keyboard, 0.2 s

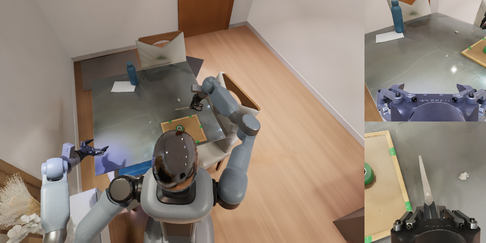R 64 1116 865, -34 93 16, 0 -17 99, 26. L -469 995 510, 31 60 74, 92 2 -40, 103. Camera 1198, 0 83 55, 100 0 0

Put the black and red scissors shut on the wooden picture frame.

R> a6 r1 s30 q1 x26
